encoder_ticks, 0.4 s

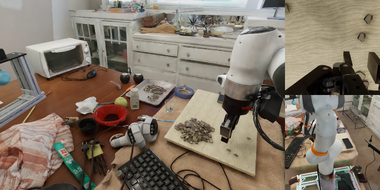R joints 20 -7 -17 -162 -7 153 19, 361 27 86, -3 -1 -100, 17 99 -2, 27. Camera 382 535 501, 46 -73 -51, -85 -53 0
2280,1970,1852,209,1969,3794,2266,27

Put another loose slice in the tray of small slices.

2289,1987,1859,160,1967,3882,2293,27
